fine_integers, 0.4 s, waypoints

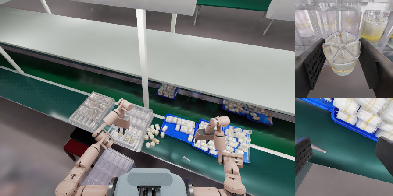R 417 -422 187, -1 -1 -100, -1 -100 1, 82. L 493 262 197, -32 12 -94, -35 -94 0, 40. Camera -53 -9 1343, 63 3 -77, 2 -100 -3
41653,-42205,18728,31285,-140,-167,8200,49276,26153,19652,-29878,5460,5201,3973

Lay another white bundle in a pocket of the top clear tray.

41681,-42204,18744,31275,-119,-194,8200,49307,26138,17160,-29864,5560,5151,3017
